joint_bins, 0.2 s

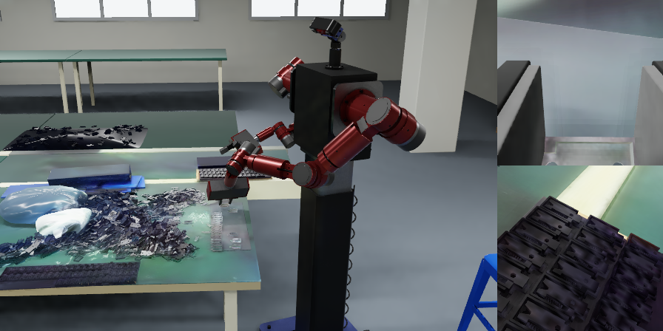R joints 51 -91 77 115 -49 -15 -154, 280 -428 94, 91 2 -41, 14 -95 28, 78. L joints -125 -115 149 -49 -49 55 47, 401 -90 36, -9 -68 -73, -99 12 1, 27. Camera 953 1674 855, -33 -88 -34, -94 35 0

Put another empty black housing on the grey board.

128 128 128 128 128 128 128 254 121 126 136 138 101 131 155 83
